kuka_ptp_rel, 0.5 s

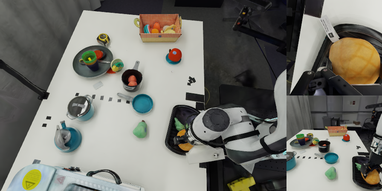R joints 2 11 7 -157 -10 168 91, 383 78 54, 0 0 -100, 96 29 0, 74. Camera 563 245 832, 7 -43 -90, -99 -16 0

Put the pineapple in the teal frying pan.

PTP_REL {A1 -2.85, A2 0.34, A3 -2.83, A4 8.19, A5 2.24, A6 -7.75, A7 0.49}
GRIP(47.6)
